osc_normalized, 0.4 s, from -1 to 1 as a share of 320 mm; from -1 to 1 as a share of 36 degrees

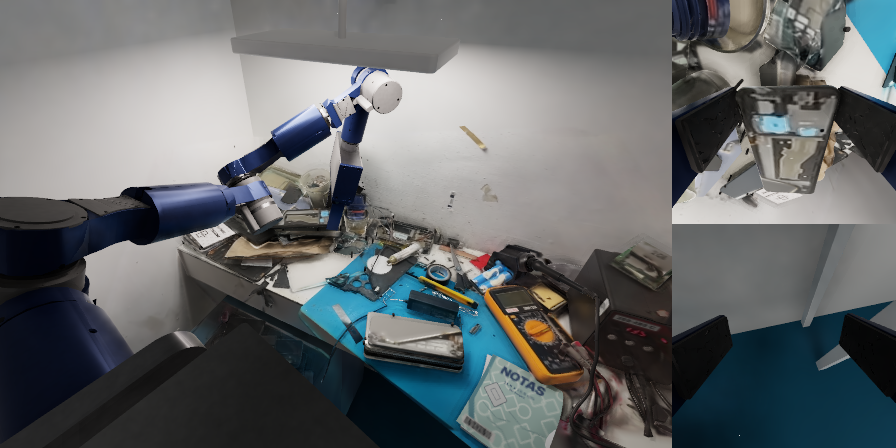R 570 -401 -213, 75 -2 -66, 0 -100 3, 86. L 551 452 88, -12 17 -98, -72 -69 -3, 71. Base. Head 41 38. Camera 101 37 526, 59 53 -61, 66 -75 -1

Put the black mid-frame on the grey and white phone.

[0.000, 0.000, 0.000, 0.000, 0.000, 0.000, -1.00, 0.002, -0.018, 0.004, 0.001, -0.007, -0.002, 0.30, 0.000, 0.000, 0.000, 0.000, 0.000]
